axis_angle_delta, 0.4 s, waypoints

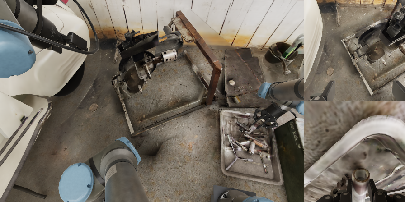R 453 -495 27, -35 34 -87, -70 -71 0, 27. L 372 346 603, 46 -1 -89, 3 -100 2, 88. Camera 33 4 944, 48 14 -87, 17 -98 -7

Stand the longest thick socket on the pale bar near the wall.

right position: -1.2 -1.2 1.6; rotation: 0.98 0.18 0.05 0.5; gripper: 0.0
